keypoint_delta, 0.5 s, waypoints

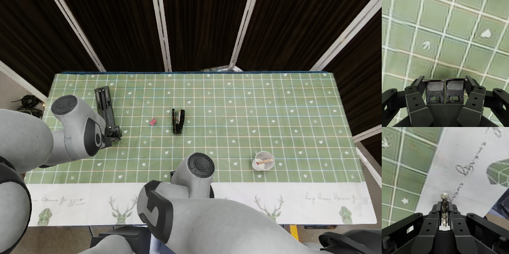R -61 809 53, -26 96 -13, 38 -3 -93, 9. L -342 816 261, 0 100 1, -96 0 -29, 60. Camera 860, 0 93 37, 100 0 0

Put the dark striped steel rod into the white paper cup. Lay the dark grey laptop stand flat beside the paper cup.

R546449524555509493540506507 L503474492538501508461501486
